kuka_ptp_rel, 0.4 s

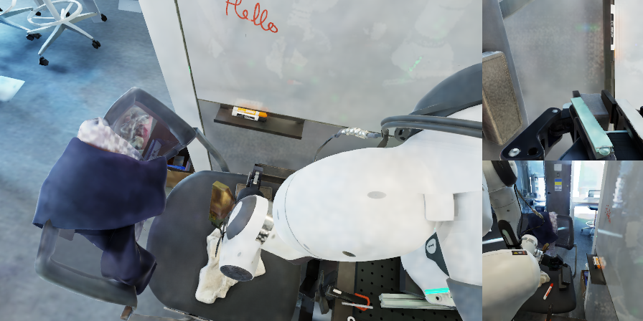R joints 34 41 -22 -126 -69 124 -104, 492 -114 127, 12 -90 -41, -4 -42 91, 30. Camera 415 260 843, 16 -48 -86, -95 -32 0

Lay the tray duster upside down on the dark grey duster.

PTP_REL {A1 -0.88, A2 1.20, A3 1.07, A4 1.48, A5 0.54, A6 0.59, A7 -2.52}
GRIP(0.2)
